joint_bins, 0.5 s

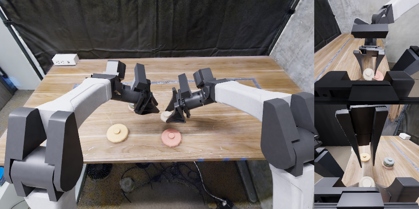R joints 14 124 95 -32 -61 -57, 437 -7 100, 2 91 -41, 100 -2 0, 50. L joints -9 116 94 -36 61 57, 439 44 151, 12 -90 -41, -99 -11 -5, 33. Camera 15 49 626, 68 -2 -73, -4 -100 -1

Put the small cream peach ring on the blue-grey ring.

128 128 128 128 128 128 28 128 128 128 128 128 128 113
